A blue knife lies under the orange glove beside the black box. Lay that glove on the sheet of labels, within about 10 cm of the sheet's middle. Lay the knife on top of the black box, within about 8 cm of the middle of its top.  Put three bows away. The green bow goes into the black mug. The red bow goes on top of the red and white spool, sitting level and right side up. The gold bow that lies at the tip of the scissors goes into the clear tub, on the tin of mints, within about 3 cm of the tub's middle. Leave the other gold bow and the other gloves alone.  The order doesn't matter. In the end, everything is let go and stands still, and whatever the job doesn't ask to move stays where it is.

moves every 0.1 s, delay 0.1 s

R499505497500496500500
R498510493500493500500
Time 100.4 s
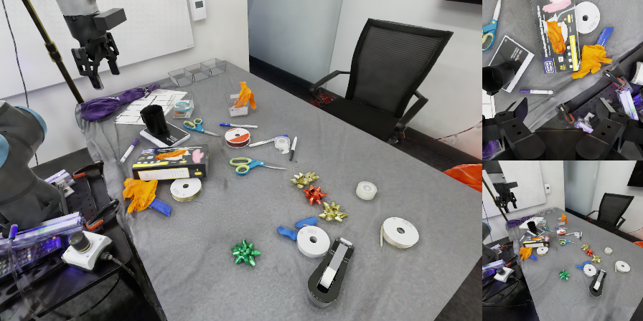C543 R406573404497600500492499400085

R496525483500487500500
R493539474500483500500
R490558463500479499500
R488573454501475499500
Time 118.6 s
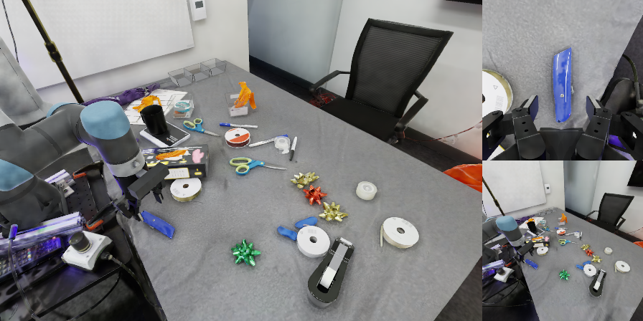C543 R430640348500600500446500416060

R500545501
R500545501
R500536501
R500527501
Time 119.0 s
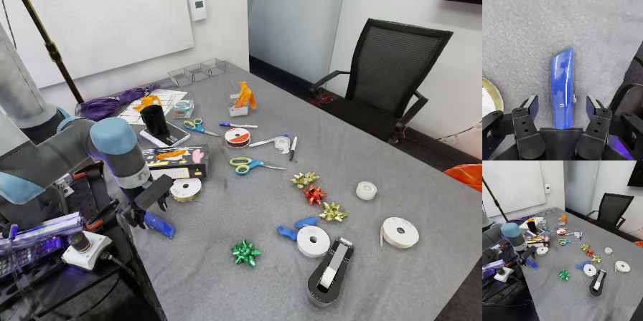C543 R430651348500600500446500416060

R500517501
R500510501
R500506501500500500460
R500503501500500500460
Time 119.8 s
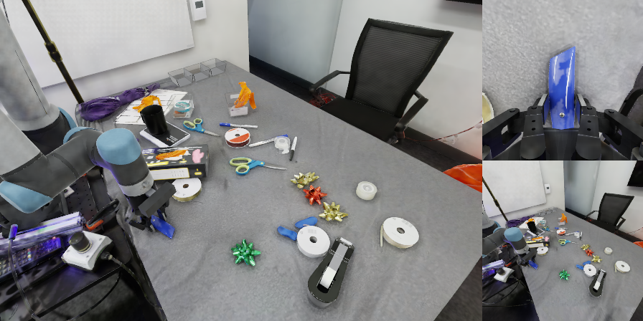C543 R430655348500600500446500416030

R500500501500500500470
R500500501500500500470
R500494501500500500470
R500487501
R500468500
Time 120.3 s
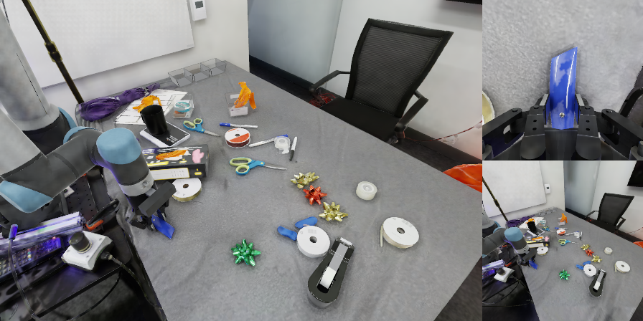C543 R430655348500600500446500416030

R500451500
R501436510499497500490
R501425521497494500490
R502428545496489500490
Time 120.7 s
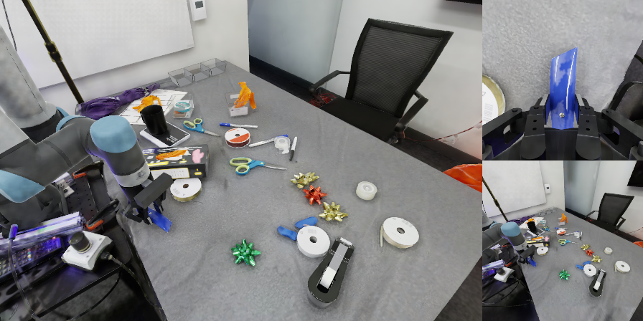C543 R430645349500600500447500415030

R502433565494486501490
R502447585493482501490
R502460597492480501490
R501476602492478501490
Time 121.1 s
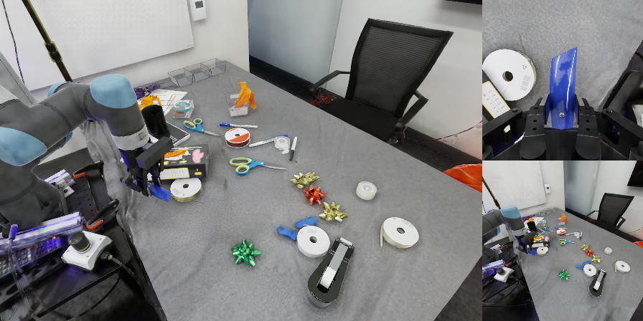C543 R430629366499600496458495409030

R501488603491478500490
R501500597491478500490
R501509590492479500490
R501520574493481500490
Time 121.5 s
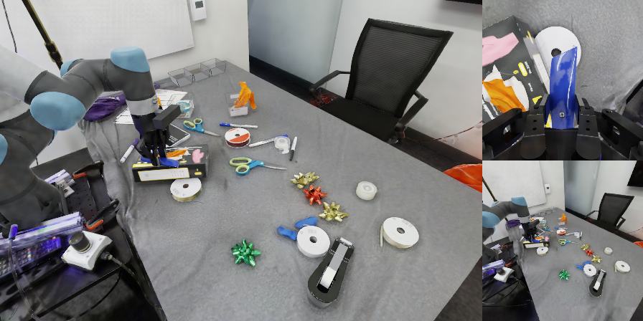C543 R431627390499599488475489404030

R502527560494483500490
R502532541495488500490
R502533525497493500490
R502528514498496500490
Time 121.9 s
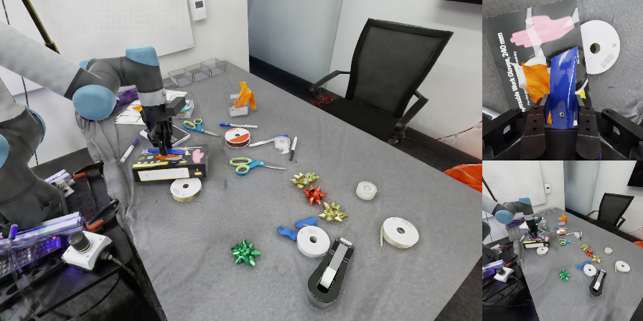C543 R431633402501599484487484402030

R502522506
R502514503
R501508501
R501504500500500500522
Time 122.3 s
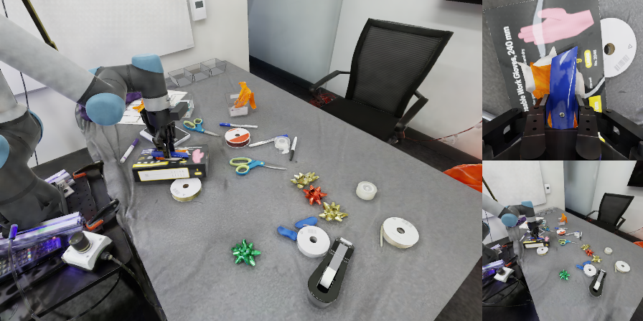C543 R431639405501599483489483402030

R501502500500500500522
R501501499500500500522
R501501499500500500522
R501500499500500500519
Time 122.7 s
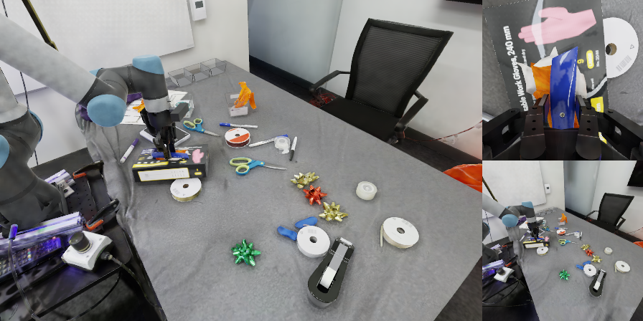C543 R431639405501599483489483402040

hold
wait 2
R500496500
R500492501
R500482503
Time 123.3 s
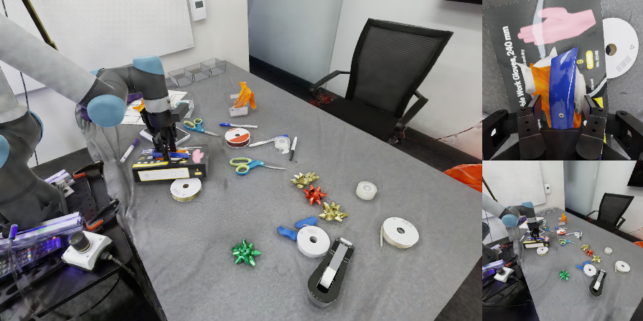C543 R431639405501599483489483402052

R500473505
R506467501497507499500
R510465496495514498500
R522467483492522498500
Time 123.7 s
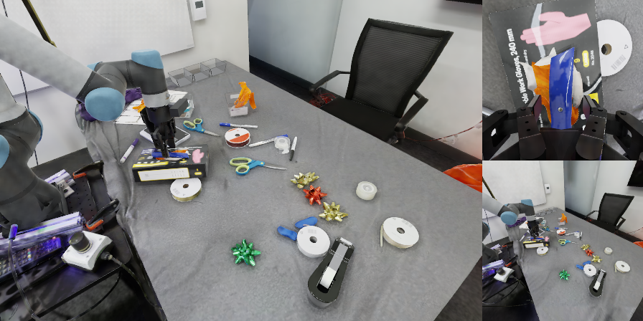C543 R432633405500598482487482403052

R533470472490529497500
R544476459487536497524
R552481449486541497524
R557487442484546497524
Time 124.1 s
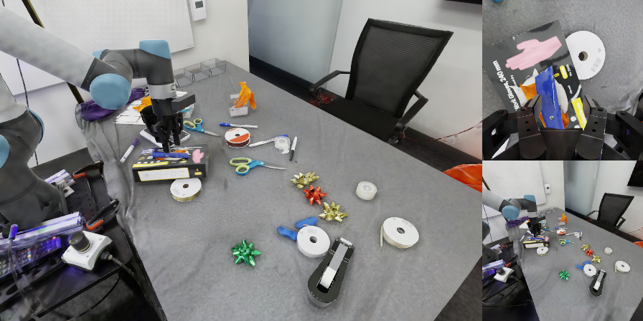C543 R440627398496596474463474411052

R560491438482549497524
R561495436481553496513
R561498435480556496500
R561501435479559496500
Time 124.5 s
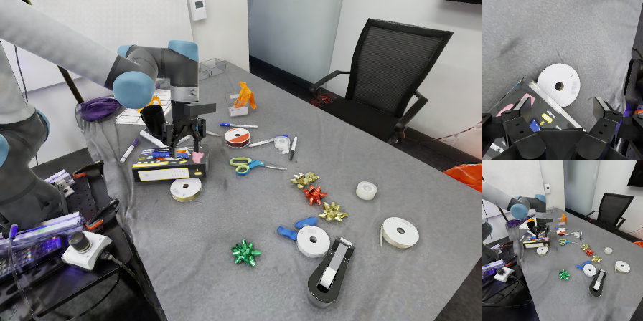C543 R452625385487593465434465434076

R561504434478561496500
R560506434477562496500
R560507434477563496500
R559509434477564496500
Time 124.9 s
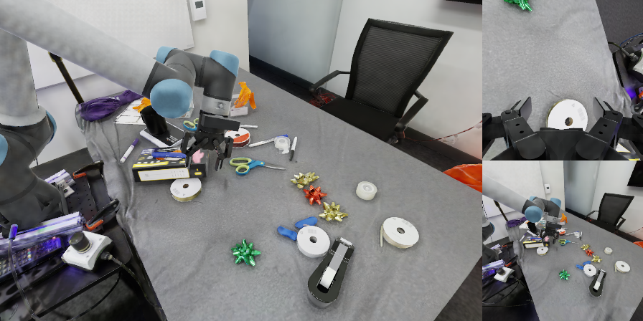C543 R468626367468586459409460487076

R559510434477564496500
R558511434477564496500
R558513435477563496500
R557515435478561497500
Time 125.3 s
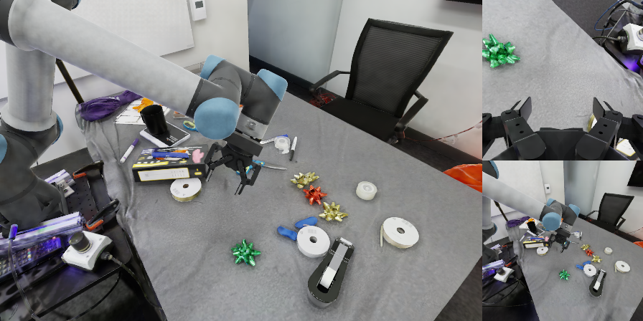C543 R482628352450580466416466542076

R556516435478560497500
R553518438479557497500
R549519441480555497500
R542519447482552497500
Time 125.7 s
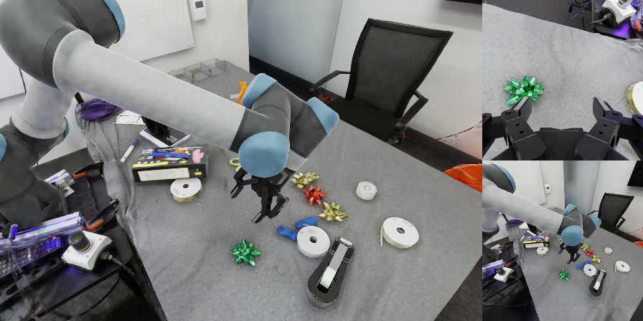C543 R496632336439576480447479582076

R537520453483548497500
R528520461485544498500
R521520468486539498500
R512517478489532499500
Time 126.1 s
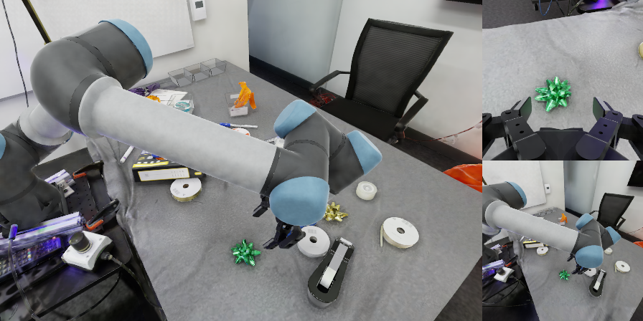C543 R504637325435576494482493598076

R505515485491525499500
R502510492494516499500
R500506496497510499500
R500503498498505500500
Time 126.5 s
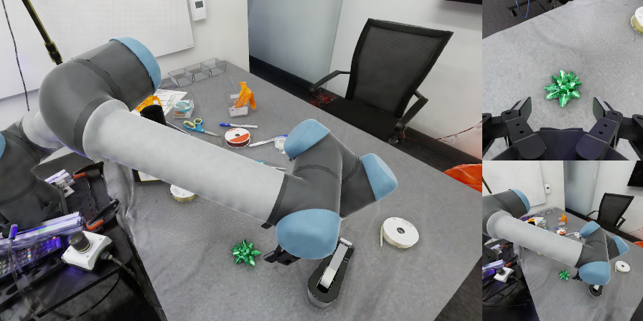C543 R505640322435576501500499600076

R500502500
hold
hold
hold
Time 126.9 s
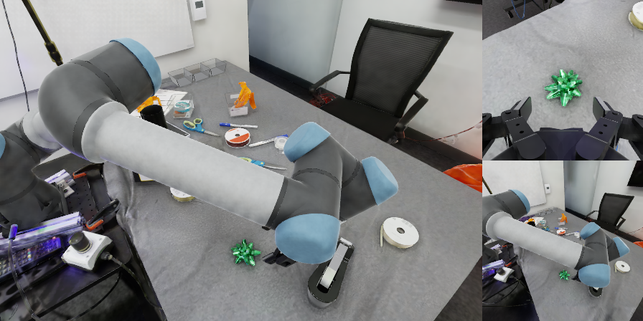C543 R505641322435576502504500600076

hold
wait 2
R496506501
R491511502
R482523503
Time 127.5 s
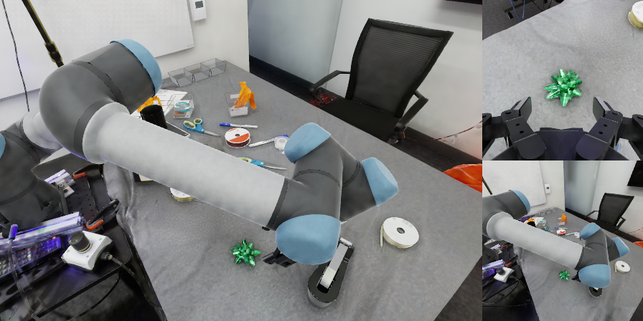C543 R505642322435576502504500600076

R474531504
R471533503
R470532502
R476525501
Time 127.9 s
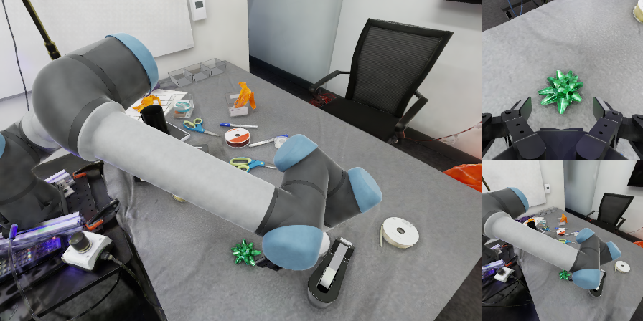C543 R500648323435576502504500600076

R481518500
R488511499
R493505499
R496501498500501499460
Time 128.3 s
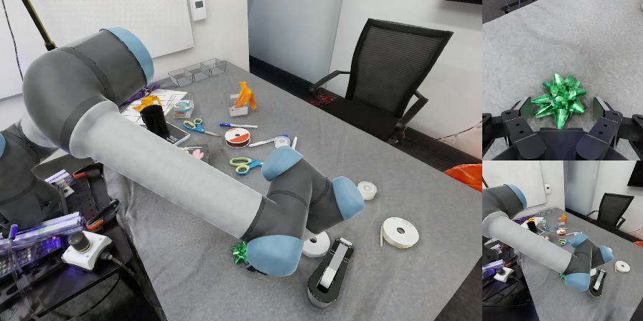C543 R495655324435576502504500600076

R498499498500501499460
R499498498500501499460
R499497499
R500498499500500499460
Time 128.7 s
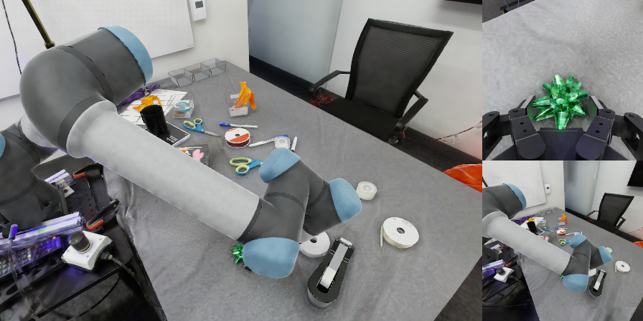C543 R494655323435576503505500600051

R500498500500500500460
R500499500500500500460
R500500500500500500460
R500500500500500500460
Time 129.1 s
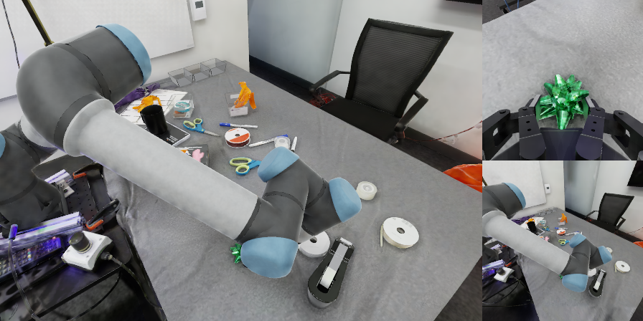C543 R494654323436577503505500600049

hold
R505495500
R509490500
R518478501
R526469502500500499490
R519461516500500496490
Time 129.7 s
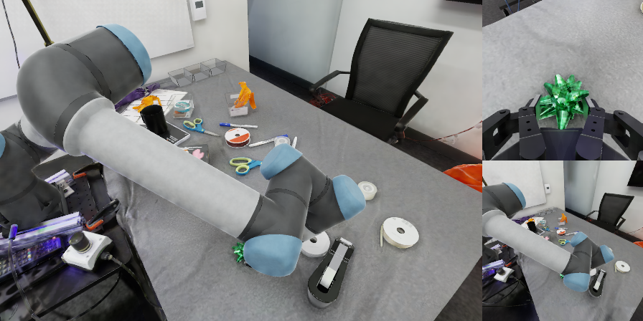C543 R496651323436577503505500600049

R511455530500499494490
R491454553500499491490
R474452571500499489490
R458456584499500486490
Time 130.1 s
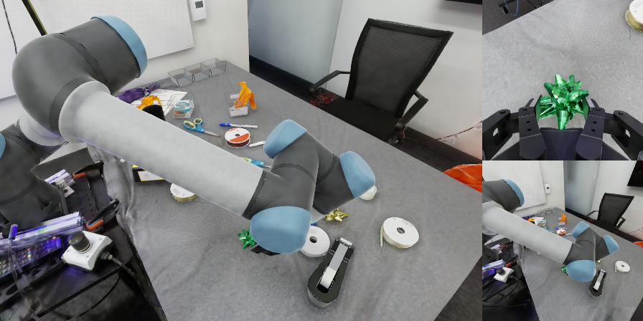C543 R499640330440580503505500600049

R447459592499500484490
R440463596499500483490
R435467598499500482490
R432470598499500481490
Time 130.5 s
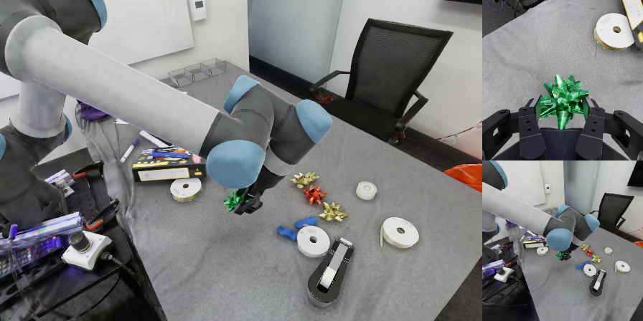C543 R486629352451587502505501600049

R430473598499500480490
R429475597500499480490
R428477597500499479490
R427478597500499480490
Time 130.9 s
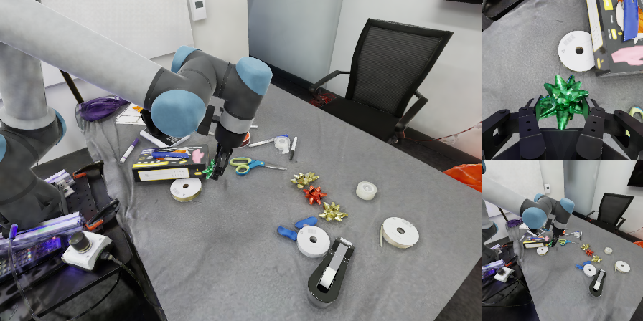C543 R470623375466594501505501600049

R426479597500500480490
R426480597499500481490
R425482596499500482490
R425483596499500483490
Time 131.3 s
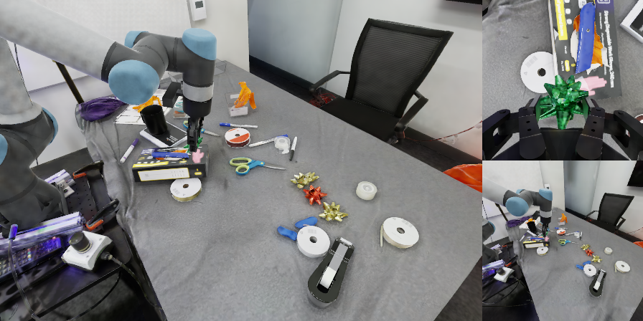C543 R453617398482598500505501600049

R424484595500500484490
R423485595500500486490
R423487595500499488490
R422489595500499492490
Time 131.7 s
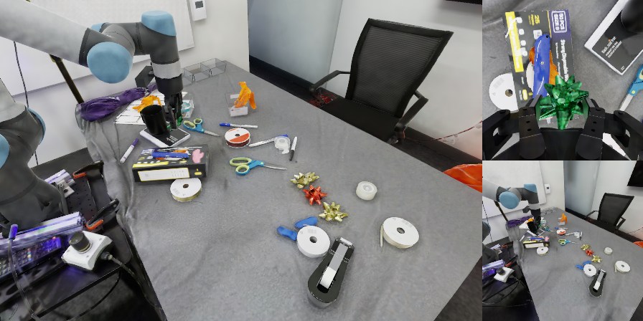C543 R436613421495600500505501600049

R422490595500499495490
R425494590
R428496585
R438501573
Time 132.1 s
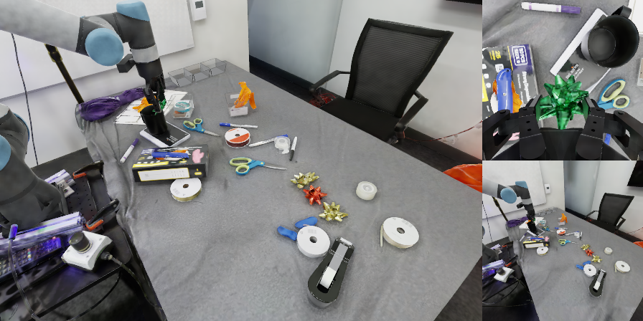C543 R418611443500600500505500600049

R447505563
R461509546
R472512533
R483510520
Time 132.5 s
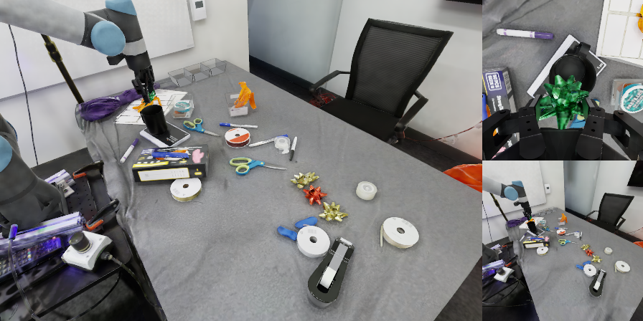C543 R407612456500600500505500600049

R490508512
R495505507
R497503504
R499502503
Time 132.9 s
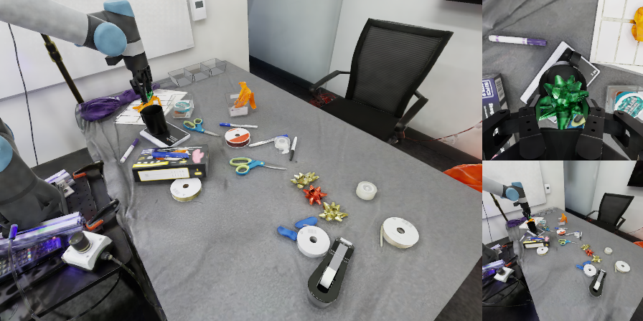C543 R404614460500600500505500600049

R499502502
hold
hold
hold
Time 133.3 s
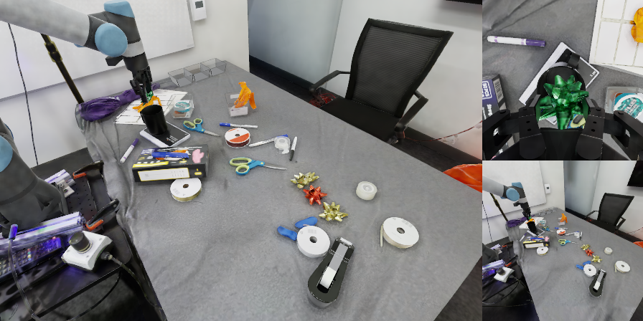C543 R403614460500600500504500600049

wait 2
R501506498
R501512497
R501521497
R501529496
R501531496
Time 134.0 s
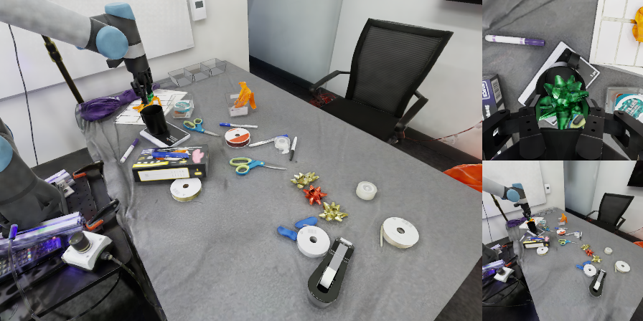C543 R404617460500600500504500600049

R501531497
R500525497
R500519497
R500513497
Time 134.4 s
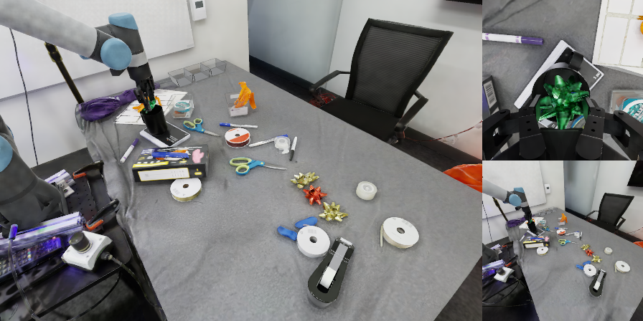C543 R404623460500600500504500600049

R500508498
R500505498500501500514
R500503498
R500503498
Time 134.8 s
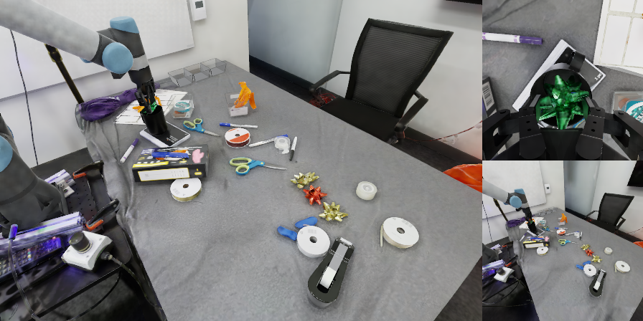C543 R404625460500600500504500600049

R500502498
R500502498
R500501498500500500489
R500501499500500500489
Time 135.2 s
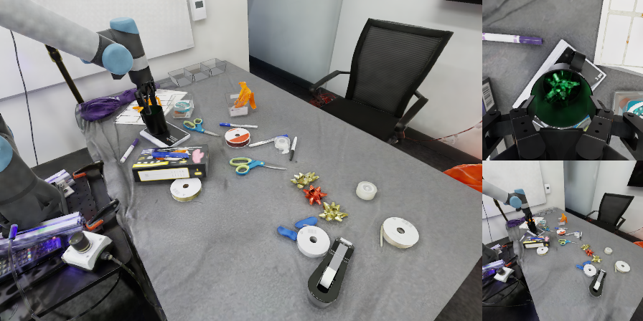C543 R404626460500600500505500600063

R500500499500500500489
hold
hold
hold
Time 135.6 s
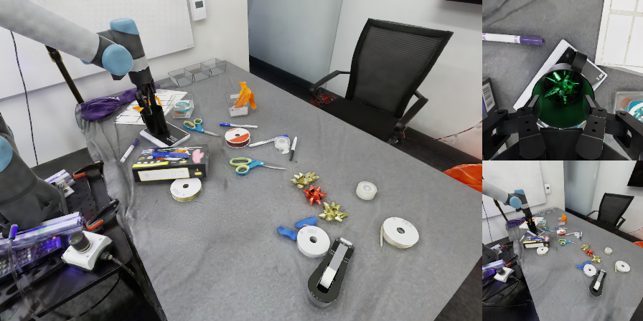C543 R404626459500600500505500600052

hold
R500492501
R500485501
R502471499
R504459498
R521455488
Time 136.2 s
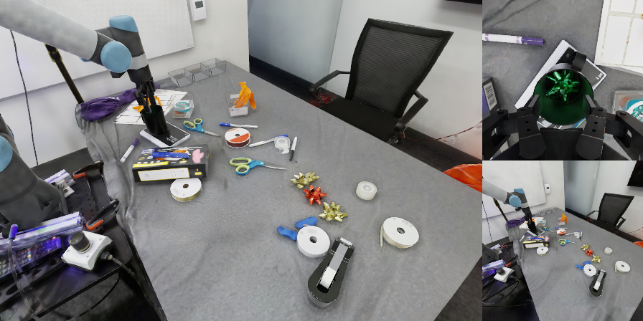C543 R404622459500600500505500600052

R538454477500501500500
R560462464500504500500
R577470453500506500500
R589480445500508500524
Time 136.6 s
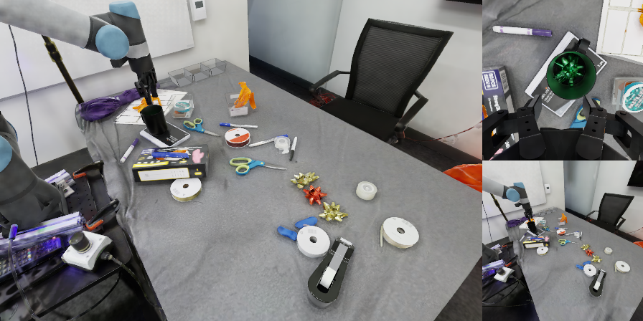C543 R411613454500600500506500600052

R596488440500509500524
R599496437500510500524
R601501436500511500524
R601506435500513500513
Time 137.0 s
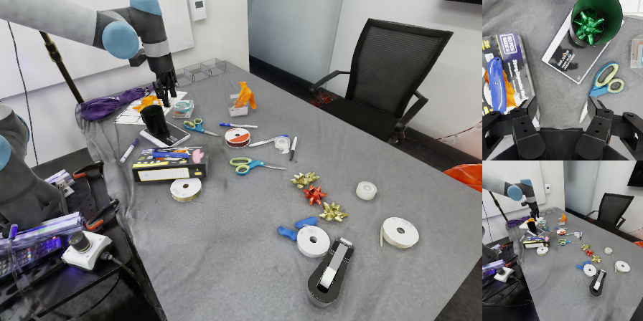C543 R436609439500600500514500599076

R602509435500514500500
R602512435500514500500
R602514435500515500500
R602516435500515500500
